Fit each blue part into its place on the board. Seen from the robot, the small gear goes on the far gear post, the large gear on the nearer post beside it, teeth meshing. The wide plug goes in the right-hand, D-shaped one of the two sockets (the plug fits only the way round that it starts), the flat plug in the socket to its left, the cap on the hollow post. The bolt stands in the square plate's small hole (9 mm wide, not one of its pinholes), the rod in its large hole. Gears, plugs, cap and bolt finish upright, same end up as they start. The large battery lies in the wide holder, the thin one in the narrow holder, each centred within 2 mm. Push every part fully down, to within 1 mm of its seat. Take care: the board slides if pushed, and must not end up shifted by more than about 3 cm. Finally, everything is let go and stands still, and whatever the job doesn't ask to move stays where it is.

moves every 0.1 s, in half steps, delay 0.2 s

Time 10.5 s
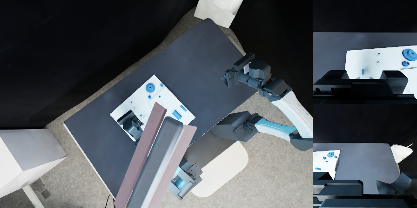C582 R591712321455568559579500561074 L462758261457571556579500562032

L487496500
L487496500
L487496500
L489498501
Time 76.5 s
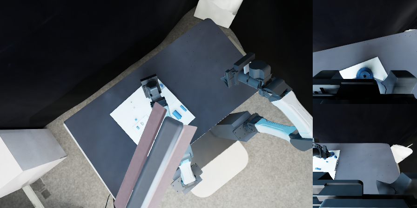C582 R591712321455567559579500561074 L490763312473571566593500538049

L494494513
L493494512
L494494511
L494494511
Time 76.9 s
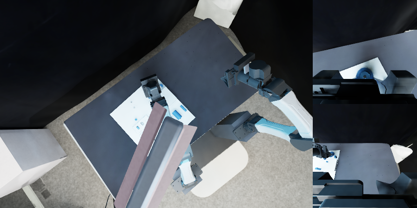C582 R591712321455567559579500561074 L489763313473570566593499538049

L495494509
L495494509
L495494509
L497494508
L498494503
L499494502
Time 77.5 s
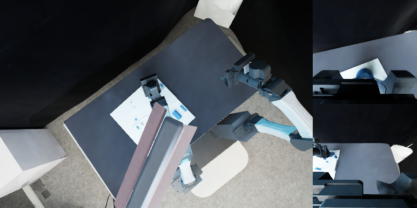C582 R591712321455567559579500561074 L489763314473569567593499538049

L500494500
L502494501
L500496500
L500496500
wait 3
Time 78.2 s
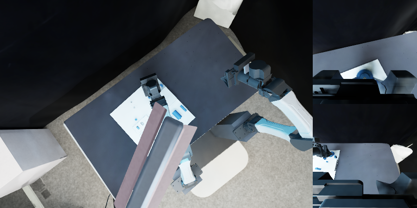C582 R591712321455567559579500561074 L489762315473569567593499538049

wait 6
L502500497497500500460
L501500498497500500460
L501498498498500499465
L500500500500500500470
L500502500500500500470
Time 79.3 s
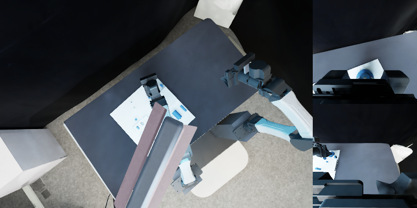C582 R591712321455567559579500561074 L489762314473569567593500538030

L500502500500500500470
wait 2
L500486500
L500470500
L498444499500498500490
L497420498502496501490
L482416478503490502490
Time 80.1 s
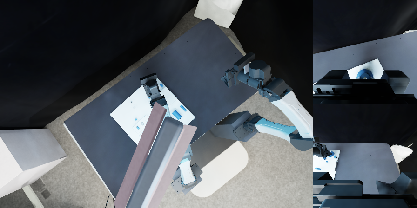C582 R591712321455567559579500561074 L489761314473570566593500538030

L469418455503486502490
L448428421505478504490
L420438391508472503490
L406452377506466505490
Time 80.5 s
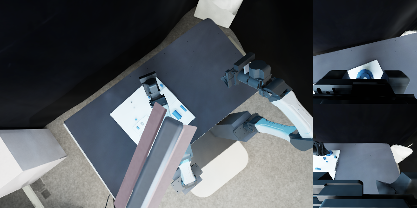C582 R591712321455567559579500561074 L488755312473571565592499539030

L399460385511466509490
L414462409514472511490
L428460426517478511490
L441462449517484511490
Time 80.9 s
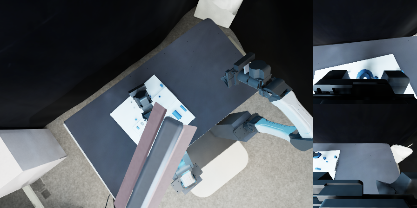C582 R591712321455567559579500561074 L475754292464574558585500553030

L450466460519488512490
L462478478516492512490
L476490489514498511490
L483488499514500511490
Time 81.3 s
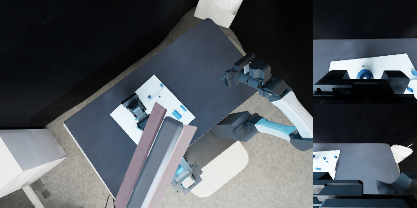C582 R591712321455567559579500561074 L467755282458573555579500561030

L485488503513500510490
L486482504513500510490
L486480504511502509490
L489482501509502507490
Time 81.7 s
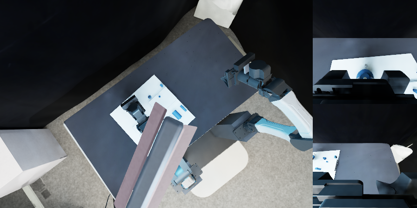C582 R591712321455567559579500561074 L465758280457571555579500562030

L491484498508502506490
L493484499508502506490
L496484499506502505490
L496482499506502505490
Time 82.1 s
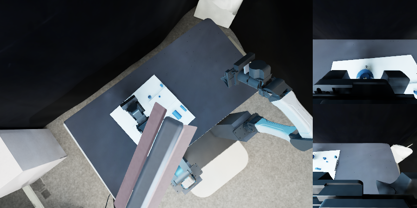C582 R591712321455567559579500561074 L465757281456570556579500562030

L496478502506500505490
L498480503505500504490
L499480504
L499486504
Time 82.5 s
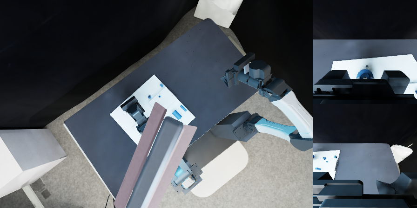C582 R591712321455567559579500561074 L464757280455569557579500561030

L499494502
hold
hold
hold
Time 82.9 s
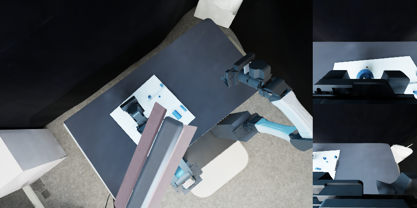C582 R591712321455567559579500561074 L464755281454567558579500561030

L503504500501498496490
L504508501502496494490
L503512500501496493490
L503516500499496494490
L503518500
L501522498498498496490
L501524498
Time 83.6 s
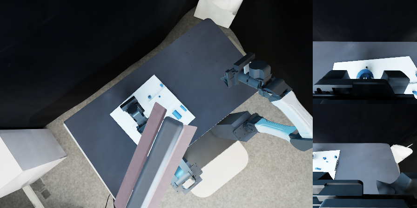C582 R591712321455567559579500561074 L464755281455567559579499562030

L501528498497498495490
L501530498497498495490
L501532498495498493490
L501536498495498493490
L501538498495498493490
L501540498495498493490
L501542498493498492490
L500546500493498492490
L500548500493498492490
L501550498493498492490
L500550500493498492490
L499548502493498492490
L499550502493498492490
L499546502493498492490
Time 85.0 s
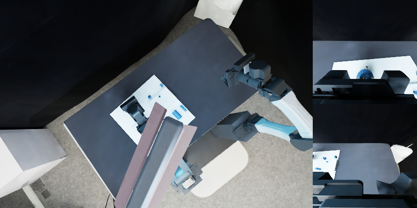C582 R591712321455567559579500561074 L464756281455568558579499562030

L498540503495498493490
L498536503497498495490
L498534503497498495490
L498534503497498495490
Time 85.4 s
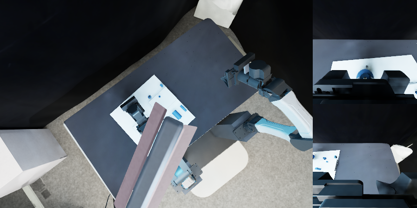C582 R591712321455567559579500561074 L464758280456569557579499562030

L499532502497498495490
L502522501
L502506501
hold
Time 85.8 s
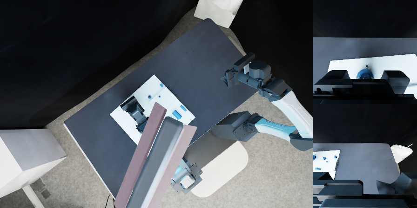C582 R591712321455567559579500561074 L464762281456570556578499562030

hold
hold
hold
hold
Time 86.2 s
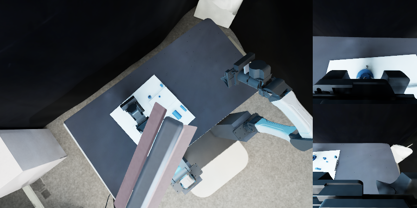C582 R591712321455567559579500561074 L464762281456570556578498563030

hold
L501502498497500500514
L502502497497500500510
L502502497497500500510
L502500497
L502486497
L501472496
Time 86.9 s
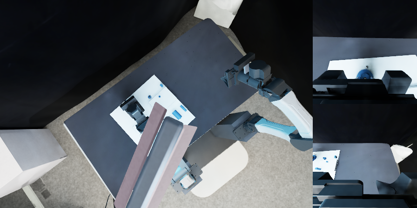C582 R591712321455567559579500561074 L464762281456570556578498563038

L504450501500504500500
L509432502
L530428516500512503500
L552426531503516505500
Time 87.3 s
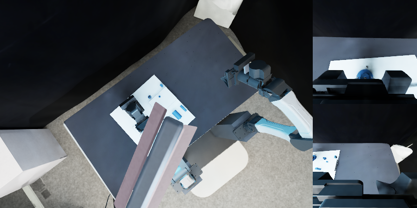C582 R591712321455567559579500561074 L464760281457572555578498563038

L580432550505524507500
L597440564507530508500
L593448563509530507500
L581452556509526507500
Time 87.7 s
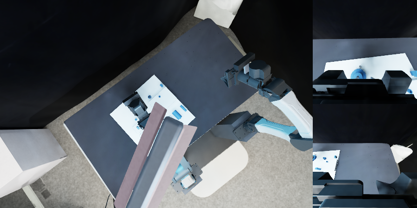C582 R591712321455567559579500561074 L471757286462573557582499557038

L559460544509520507500
L544468537511514509500
L527480527511510509500
L515492522511506509500
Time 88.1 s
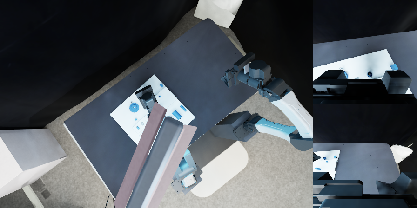C582 R591712321455567559579500561074 L486757295469573562589499546038

L508498516509504507500
L505506509508502506500
L505510504505502507500
L503510500503502505500
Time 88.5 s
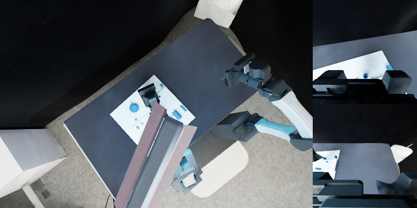C582 R591712321455567559579500561074 L488755298470570564590498544038

L504508501
L504506501
L504506501
L504508498
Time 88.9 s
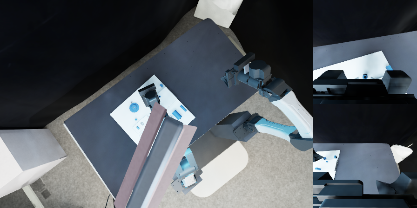C582 R591712321455567559579500561074 L488756298470570565590498543038

L504504498
hold
L498490503
L495490503
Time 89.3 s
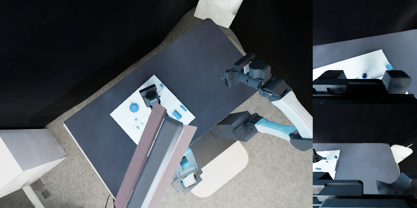C582 R591712321455567559579500561074 L489758297470570565590499543038

L497492500
L498494499
L498494496
L498494496
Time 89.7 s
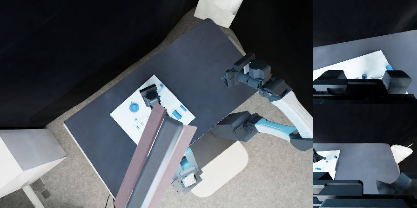C582 R591712321455567559579500561074 L489757298470569566591499542038

L498494499
L498494499
L498494499
L498494499
L498494499
L498494499
L498494499
L500494500
L500494500
L500496500
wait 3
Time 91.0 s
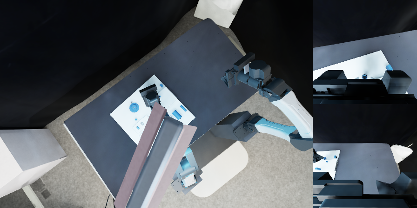C582 R591712321455567559579500561074 L489757298469568566591500542038

hold
L496508499
L492518501497498498500
L493524502
L495530503495500496500
L496534505495500496500
L496536505492500497500
L495538503492500497500
L496542505492500497500
L496544502492500497500
L496544502492500497500
L496544502491500495500
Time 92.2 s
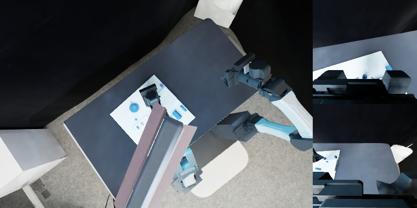C582 R591712321455567559579500561074 L488756298469568566591500542038

L496544502491500495500
L496544502492500497500
L500542497492500497500
L501528496495500496500
L500512497
hold
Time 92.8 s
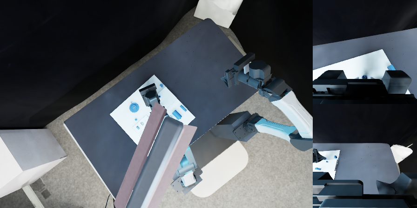C582 R591712321455567559579500561074 L488761299470570564591500542038

hold
hold
hold
hold
L502500501500500500461
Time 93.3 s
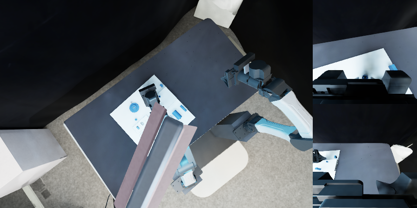C582 R591712321455567559579500561074 L488762298470571564590500543038

L502498501500500500461
L502498501500500500475
L502498501500500500488
L502498501500500500488
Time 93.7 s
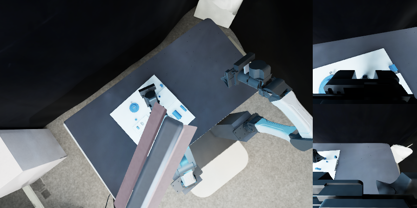C582 R591712321455567559579500561074 L488762298470571564590500543012

L502500501500500500488
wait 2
L502484501
L502470501
L500446500500498500490
L497422500503494500490
L475414493504490501490
L455412483506484502490
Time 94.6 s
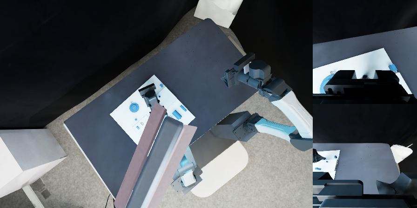C582 R591712321455567559579500561074 L488760298471573562590500543012

L425422466505478504490
L402434453506472505490
L397444452506472505490
L405454456506474505490
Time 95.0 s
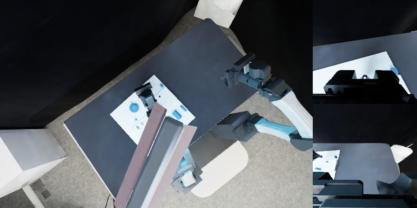C582 R591712321455567559579500561074 L481755296468573561588499548012

L425462466506482505490
L439472477506486505490
L460490483505492504490
L469500491505496504490
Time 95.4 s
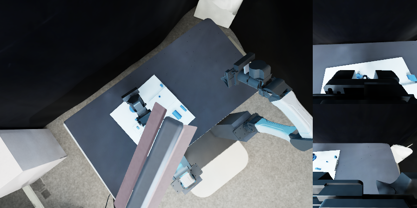C582 R591712321455567559579500561074 L467753289460572557582499558012

L478506498
L484510500
L488510503
L492512504
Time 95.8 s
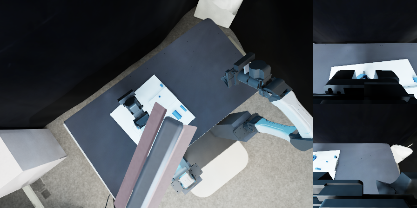C582 R591712321455567559579500561074 L463753286458571556579499561012

L493514502
L494514501
L494516501
L494516501
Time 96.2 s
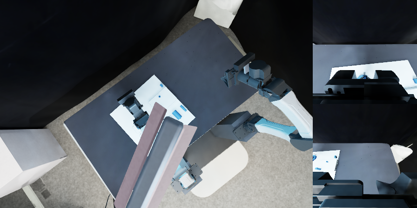C582 R591712321455567559579500561074 L462752287457571556579499561012

L496516499
L498512499
L498506499
hold
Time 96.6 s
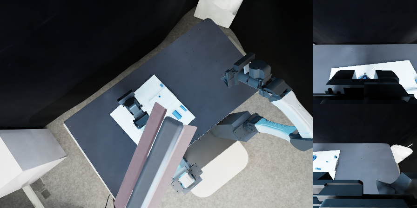C582 R591712321455567559579500561074 L461754287457570557579500561012

L500496503
hold
hold
hold
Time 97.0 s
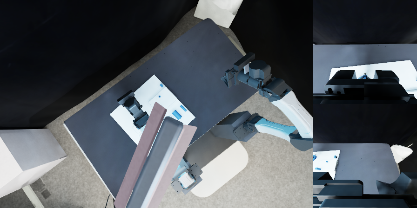C582 R591712321455567559579500561074 L461754287457570557580500561012

L500498503502498497490
L498496509504494495490
L494498511504494495490
L490498515504496498490
L489494517
L485486519
L485484519506498502490
L488490516
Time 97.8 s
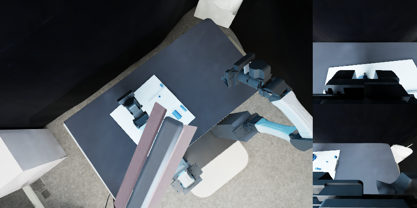C582 R591712321455567559579500561074 L461757287458571556579499561012

L489492514504498501490
L489492514
L489494514503498500490
L489496514
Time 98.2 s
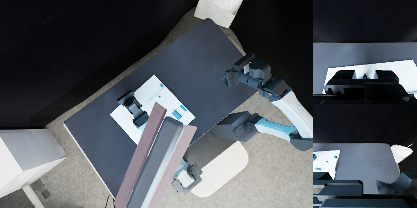C582 R591712321455567559579500561074 L461758288458571556579499561012

L489500514
L489502514
L489504514
L489508514502498501490
L489510514
L489514514500498500490
L489516514
L489518514
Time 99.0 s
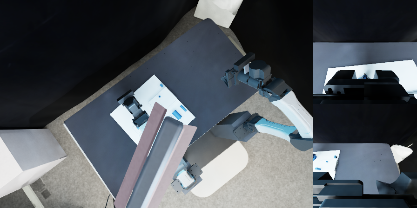C582 R591712321455567559579500561074 L461758288458572556579499561012

L489522514
L489524514501498498490
L489526514
L489530514498498499490
L489532514
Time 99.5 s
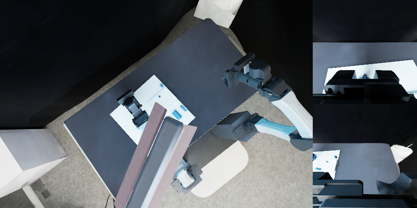C582 R591712321455567559579500561074 L461758288458572556579499561012

L489534514
L491534511
L493534509
L495536506
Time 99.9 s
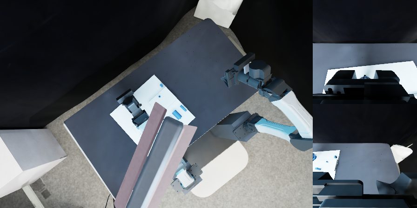C582 R591712321455567559579500561074 L460758289458572556579499561012

L495536506
L495536506
L495536506
L496536505
L496536505
L496524505498498499490
L496512505500498500490
L503490492502500501490
L512470481502500504490
L512472481
L511474483
